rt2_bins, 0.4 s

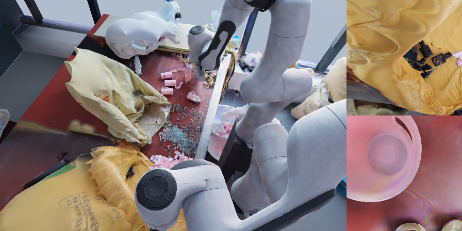R 297 -443 36, -10 -5 -99, 33 -94 1, 18. L 298 361 312, 0 -1 -100, 2 -100 1, 78. Camera 248 471 1002, 11 -53 -84, -98 -20 0

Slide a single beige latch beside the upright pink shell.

0 128 128 123 128 128 128 197 128 128 128 128 128 128 0
